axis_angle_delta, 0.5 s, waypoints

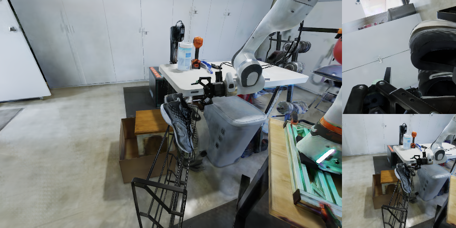R 585 9 45, 87 44 -22, -30 14 -94, 88. Camera 339 676 370, 40 -73 -55, -86 -50 4

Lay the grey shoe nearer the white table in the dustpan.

position: 5.7 3.1 -2.2; rotation: -0.39 0.91 0.12 1.7
